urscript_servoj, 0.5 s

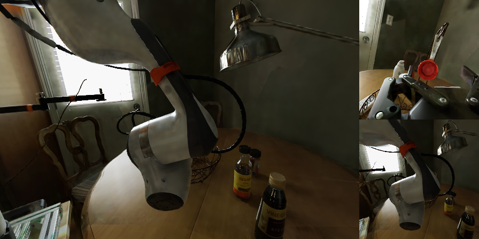R joints 3 13 -21 -147 117 86 4, 550 74 279, 66 73 15, 68 -67 28, 90. Camera 240 -380 450, 51 81 -28, 84 -54 -4
servoj([0.0445, 0.2256, -0.3655, -2.5630, 2.0359, 1.4927, 0.0668])
rq_move(2)

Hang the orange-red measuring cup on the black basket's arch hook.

servoj([0.0364, 0.1861, -0.3717, -2.6019, 2.0253, 1.4754, 0.0750])
rq_move(1)
